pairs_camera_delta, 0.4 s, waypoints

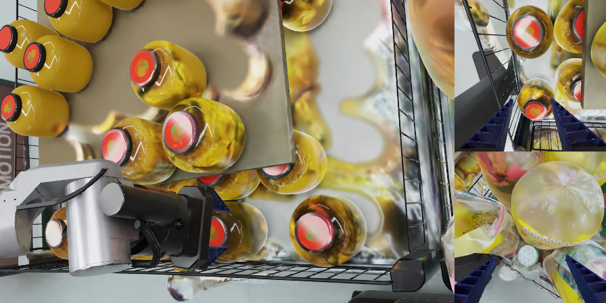R 468 30 226, 18 -39 90, 69 -60 -40, 103. L -6 130 731, 46 20 86, 8 -98 19, 58. Camera 1547, -54 -8 -84

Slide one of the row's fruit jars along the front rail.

L: position x=+56 y=+14 z=+48 rotation rx=-5.3 ry=-1.2 rz=-2.5 grip=-1
